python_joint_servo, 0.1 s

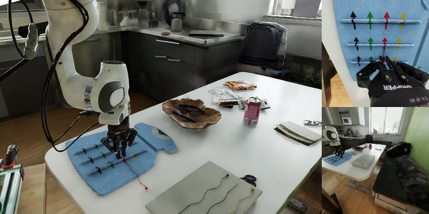R joints 8 25 17 -141 -25 165 123, 401 228 23, -1 1 -100, 97 26 -1, 20. Camera 277 -510 572, 32 84 -44, 93 -36 0
arm.servo_j([0.140, 0.439, 0.297, -2.466, -0.441, 2.885, 2.141])
arm.gripper.move(0.020)

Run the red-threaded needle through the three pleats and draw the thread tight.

arm.servo_j([0.144, 0.433, 0.294, -2.467, -0.449, 2.884, 2.145])
